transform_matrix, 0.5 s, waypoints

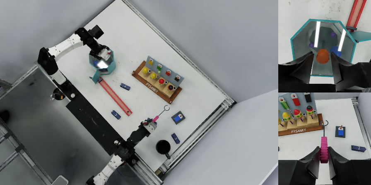R 250 -296 209, 96 -1 -28, -3 -100 -5, 17. L 318 242 157, 9 -50 -86, -99 -17 -1, 45. Camera 116 -321 1487, 15 16 -98, 72 -70 0
right matrix: 0.280 -0.030 0.960 0.250 -0.058 -0.998 -0.014 -0.296 0.958 -0.052 -0.281 0.209; gripper: 0.017
left matrix: 0.143 -0.986 0.089 0.318 -0.852 -0.169 -0.496 0.242 0.504 -0.005 -0.864 0.157; gripper: 0.045

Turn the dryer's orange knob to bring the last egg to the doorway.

right matrix: 0.279 -0.032 0.960 0.251 -0.060 -0.998 -0.016 -0.296 0.958 -0.053 -0.281 0.208; gripper: 0.000
left matrix: 0.147 -0.987 0.069 0.313 -0.850 -0.162 -0.501 0.240 0.506 0.015 -0.863 0.159; gripper: 0.042
